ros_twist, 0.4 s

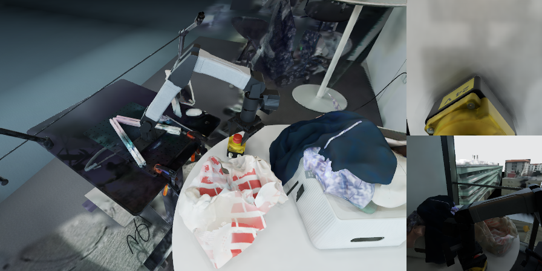R 345 168 78, -3 -1 -100, 97 -24 -3, 62. Camera 592 -414 687, -42 59 -69, 81 58 0

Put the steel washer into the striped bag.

twist: {linear: {x: -0.001, y: -0.002, z: 0.028}, angular: {x: -0.01, y: 0.01, z: 0.00}}
gripper: {position: 0.060}
